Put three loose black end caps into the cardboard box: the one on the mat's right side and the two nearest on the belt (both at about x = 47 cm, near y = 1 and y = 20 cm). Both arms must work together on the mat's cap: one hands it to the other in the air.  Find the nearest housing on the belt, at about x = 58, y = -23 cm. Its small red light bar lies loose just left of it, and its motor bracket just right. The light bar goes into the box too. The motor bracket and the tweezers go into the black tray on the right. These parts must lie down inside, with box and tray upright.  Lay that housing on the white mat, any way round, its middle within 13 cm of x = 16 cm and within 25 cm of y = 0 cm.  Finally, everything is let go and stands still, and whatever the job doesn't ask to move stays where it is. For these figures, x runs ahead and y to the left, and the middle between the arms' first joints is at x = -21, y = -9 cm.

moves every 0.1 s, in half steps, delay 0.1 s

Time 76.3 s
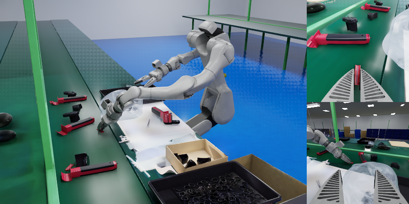C520 R476653754428530438435500576096e618607835 L418703685451572548570500571014e542612632

L503480497
L506462494
L512438485
L515424482
L511450487
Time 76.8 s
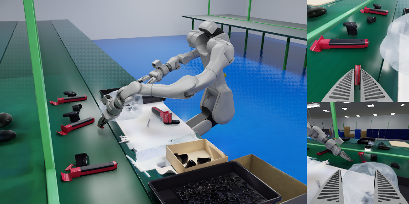C520 R476653754428530438435500576096e618607835 L419694684450572548570501571014e544611629

L506484494
L505502498
L504502499
L504502499
L504500499
L504502499
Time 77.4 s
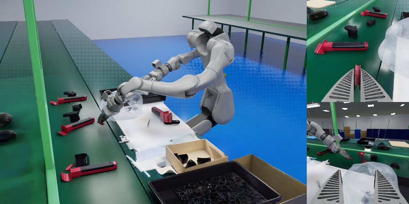C520 R476653754428530438435500576096e618607835 L420689682450572548570501571014e545609626

hold
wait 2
L512482483502496501500
L524464468503492503500
L538468452501488503500
L550478450502486501500
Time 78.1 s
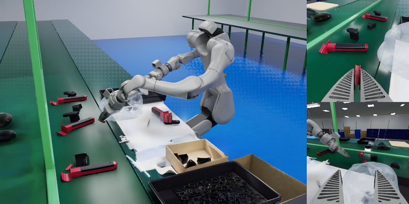C520 R476653754428530438435500576096e618607835 L423684679448571548567500574014e551610622

L555486447503486499500
L559494449503486499500
L561498449503486499500
L562502450503486499500
L564506451503486499500
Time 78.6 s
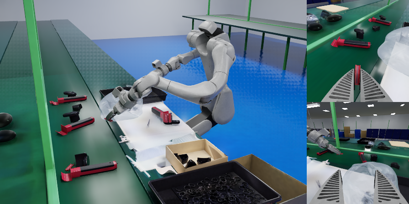C520 R476653754428530438435500576096e618607835 L435677667441568544558498582014e568614613

L565510453503486499500
L567512456503488499500
L567512456503488499500
L567514456501486496500
L566516458501486496500
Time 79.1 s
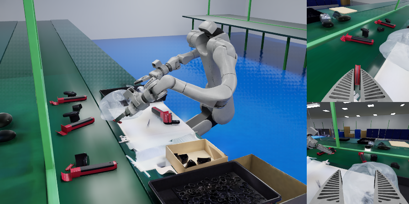C520 R476653754428530438435500576096e618607835 L449675655436566538548496588014e587617608

L567514460501488498500
L567514460501488498500
L567514460501490496500
L569516461501490496500
L567512460501488498500
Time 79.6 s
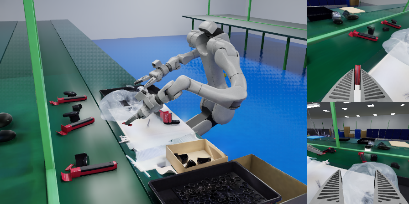C520 R476653754428530438435500576096e618607835 L464674643432566532538494592014e605617608

L568514465501490498500
L567512467503490499500
L565510468503490499500
L566510470501492496500
L566508470501492498500e566484517
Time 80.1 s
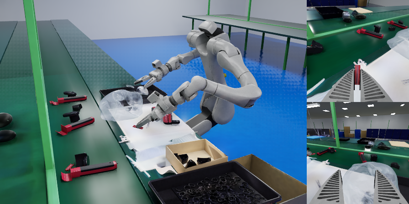C520 R476653754428530438435500576096e618607835 L479673631429565525528494596014e624616611

L566508468501492498500
L566510468501492496500
L565508466501492496500
L566508464501492498500
L566508464501494498500
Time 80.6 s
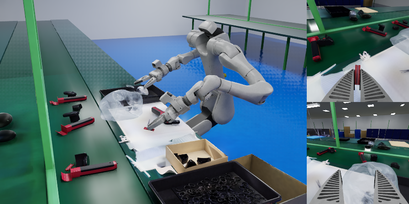C520 R476653754428530438435500576096e618607835 L494672622428566520521494598014e639613616

L563504465501494498500
L562502463499494497500
L562502463499494497500
L562502463499494497500
L564502463499492496500
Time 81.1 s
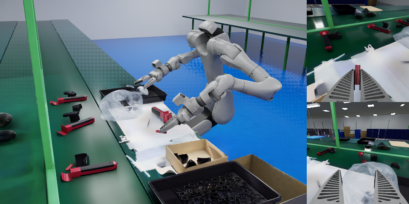C520 R476653754428530438435500576096e618607835 L509671612428567516516494599014e652609623

L565502461499494496500
L565504461499494496500
L563506459499494497500
L563508459499494497500
L565514460498494495500
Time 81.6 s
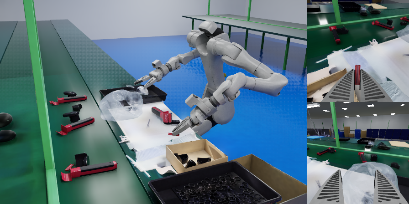C520 R476653754428530438435500576096e618607835 L523670603429569512511495599014e660605629

L565518460498494495500
L564524463499494496500
L561530465499494496500
L558542470498494495500
L554550475498494495500
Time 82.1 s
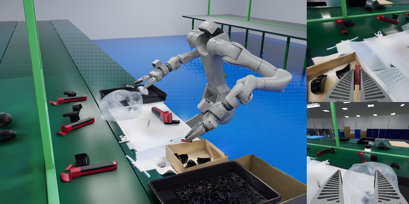C520 R476653754428530438435500576096e618607835 L540676593432573508506495600014e667601636

L541554485
L529550491497498497500
L521542495
L511524493
L506520494
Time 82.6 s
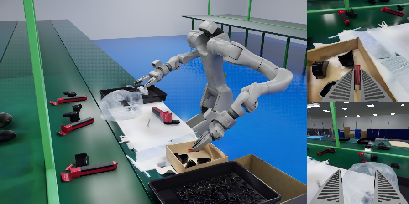C520 R476653754428530438435500576096e618607835 L548687591434575505504496600014e670602639

L506522496
L506522496
L504518495498498499500
L501516496
L501514496
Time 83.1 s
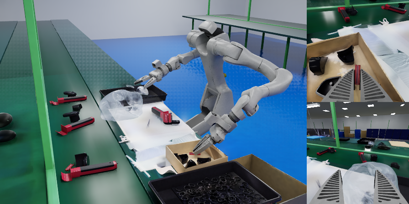C520 R476653754428530438435500576096e618607835 L549692592434575505504496600014e670603639

L501512496
L502512494
L502512494
L502508494
L499502496
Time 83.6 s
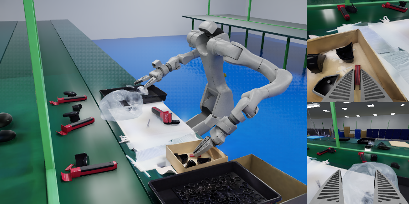C520 R476653754428530438435500576096e618607835 L550695592434575505503496600014e670603640

L499500496
L499502496
L499502496
L499500496
L499500496
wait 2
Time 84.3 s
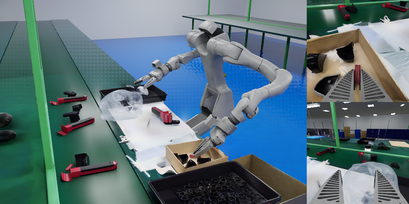C520 R476653754428530438435500576096e618607835 L550695592434575505503497600014e670604640

hold
hold
R481502493500502500500 L500500500501500498519
R463504485500504500500 L500500500501500498519
R445502474500504500500 L500494500500498500512
R436500471501504498500 L500486500
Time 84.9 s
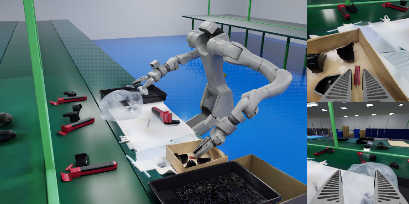C520 R471654753426530439437500577096e613611836 L549695591434575504503497600031e669603640

R432498470503504499500 L501480503
R430496471503504499500 L501478504502498501500
R429496473 L500476506501498503500
R429496473502502501500 L498478506501496503500
R428496474503504499500 L498478506501496503500
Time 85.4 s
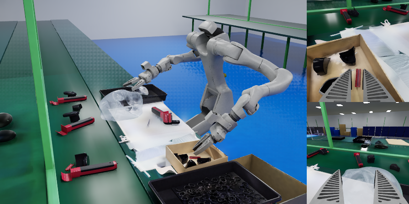C520 R455655747425533443440501580096e594626839 L549690590433574502501498600031e671603642

R426496476503504499500 L496476505501496504500
R425498478503504499500 L495478502501494504500
R425500479e409538480 L495478502501494504500
R425500479503504499500e411534475 L490476503501494504500
R426502482501504496500 L490478503502494507500
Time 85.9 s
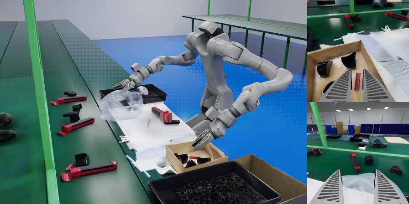C520 R438658741424537446443502582096e572635836 L547684590430571499497499600031e672604645

R424502481503504499500 L490478503502494507500
R424506486503504499500 L489476500500492506500
R424504486503502497500 L489476502501492504500
R424506486503504497500 L490478503501494504500
R424506488505504498500 L490478503500494506500
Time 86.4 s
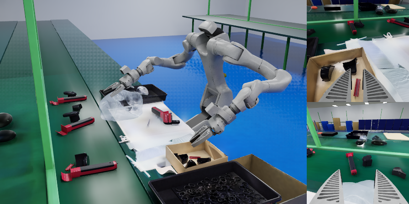C520 R422663737425541449445503584096e552640830 L545678590426567494491498600031e673606649

R424506486503504497500 L490478503500494506500
R424506488503504497500 L490476503501494504500
R424508486503504497500 L490476503499494504500
R424508486503504497500 L492478504499494504500
R424506486503504497500 L494478504501494504500
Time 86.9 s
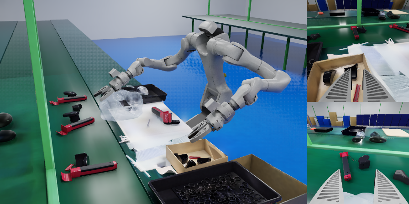C520 R405669733425547453448502585096e536642820 L542672590424564489486499599031e674609653

R427508485503504497500e440504441 L492476504501494504500
R428510483503504497500e443502439 L492476504500494506500
R459504485 L496486505
R462502488501502498500 L497488503501496503500
R462514488503502497500 L495484502499496504500
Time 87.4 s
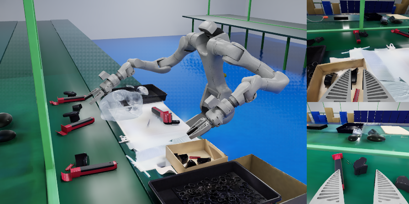C520 R391673731426551457450501587096e524642809 L541667590422561485481499598031e674611656

R460512488 L496486505
R474500491 L498492506
R480502491501500498500 L497492503501500503500
R481508489 L497492503
R480508491 L497492503501498503500
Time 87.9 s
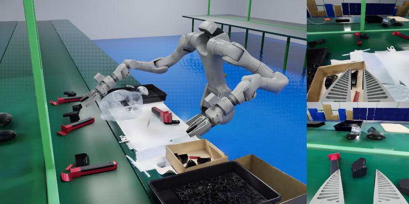C520 R384676729426553458451501587096e519641804 L540665590421559484479500598031e674612658

R484504492502502501500 L498494506
R486502493 L498496506
R489502494 L499498504
R489504494501500498500 L499498504
R490502492 L499496504500500500500
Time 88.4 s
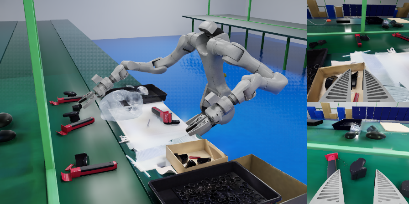C520 R381679728426554460452500588096e516640801 L540663590420558483478499598031e674613659

R489502494 L498496506
R493504495 L499498504
R495500496
R499496496
R499496496
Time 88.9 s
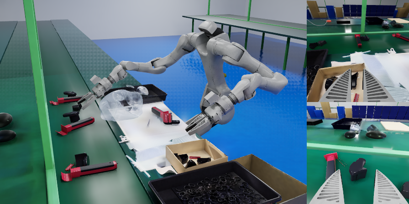C520 R380679727427555460452500588096e515640799 L539663590420558482478500598031e674613659

R499498497
hold
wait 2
R481522493500496500505
R465540490503494499505
R460538492500496500500
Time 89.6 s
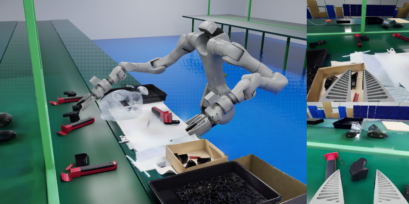C520 R379681726427555459450500587097e514640799 L539663590420558483478499598031e674613659

R467524490
R477524492
R483522490
R484516492
R487512493
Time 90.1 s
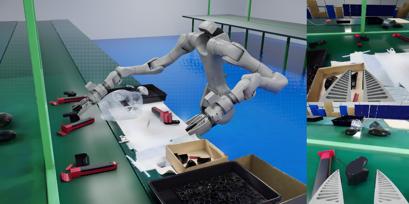C520 R372690724428555457449500586099e511638793 L539663590420558483478499598031e674613659

R491510495
R493508495
R495508496
R495506496
R495508496
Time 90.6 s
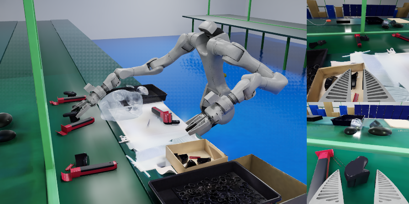C520 R370693723428555457449500586099e510638790 L539663590420558483478499598031e674613659

R493508495
R495506496
hold
hold
hold
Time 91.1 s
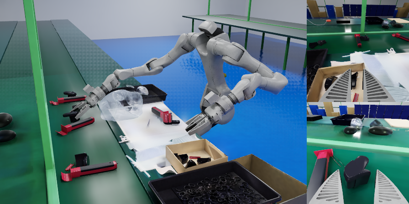C520 R369694722428555457449500586099e509638788 L539663590420558483478499598031e674613659

hold
R500500500500500500460
R500500500500500500460
R500500500500500500460
R500500500500500500464
R500500500500500500464
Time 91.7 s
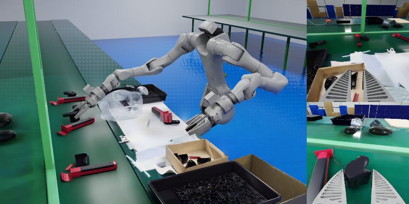C520 R369694722428555457449500586079e509638788 L539663590420558483478499598031e674613659

R500500500500500500464
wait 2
R505482504
R509464505
R512440513
R517430517
R512454515
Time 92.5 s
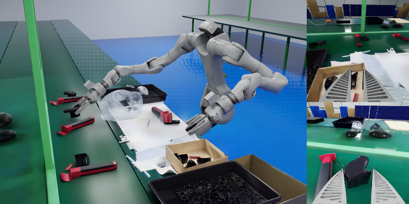C520 R371685722428554457449500586079e509637791 L539663590420558483478499598031e674613659

R507490511
R504506508
R500504506
R500502506
R500502506
R500502506
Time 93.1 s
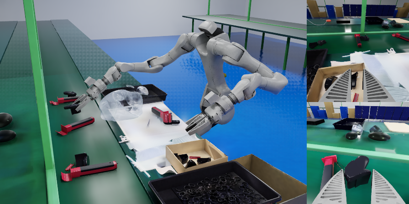C520 R372681723428555457448500586078e509636794 L539663590420558483478499598031e674613659

hold
hold
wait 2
R509492516
R520486533
R528488552503502499490
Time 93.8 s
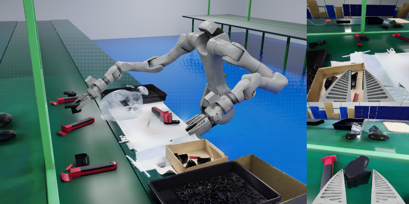C520 R373680725428554457449500586078e510636796 L539663590420558483478499598031e674613659

R534492561
R532492565501502498490
R532496566501504498490
R533500569
R533500567501504498490
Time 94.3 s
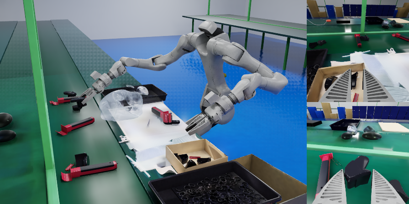C520 R379675740427555459451501587078e516637808 L539663590420558483478499598031e674613659

R533502567
R534502565501504498490
R534502565e542502538
R535500563500504500490e544502537
R540508561501504498490
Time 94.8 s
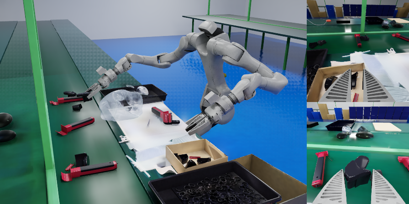C520 R385672756426554461454502589078e524636819 L539663590420558483478499598031e674613659

R541508559501504496490
R540502561501504498490
R542504560501504498490
R546510557501504496490
R549510554499504496490
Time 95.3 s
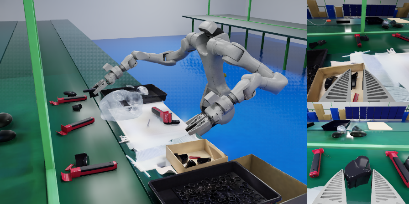C520 R394670772424554464459502591078e535634829 L539663590420558483478499598031e674613659

R551510554
R553514553499502496490
R553516553499504496490
R554518551499504497490
R554520551499504497490
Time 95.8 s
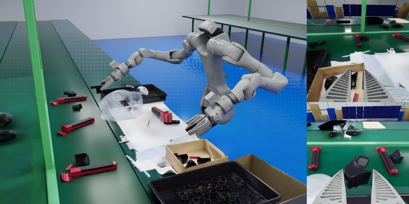C520 R405668788423555467463503593078e549633836 L539663590420558483478499598031e674613659

R553520553
R551522552499504497490
R550528552499504497490
R548534549497504497490
R546540548
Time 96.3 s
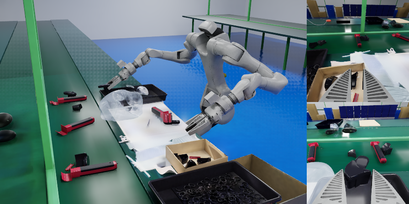C520 R416671801422555469466504594078e563633838 L539663590420558483478499598031e674613659

R528528529
R520532522500504500490e529510491
R517534523e527512489
R522538516
R513526511
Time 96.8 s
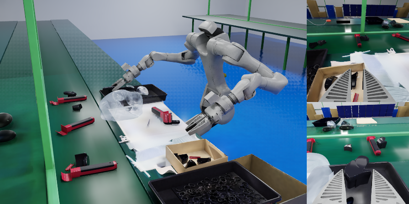C520 R422678808422555471468504595078e572634838 L539663590420558483478499598031e674613659

R509524505
R507526505499500497490
R507526505
R505522504
R506518502
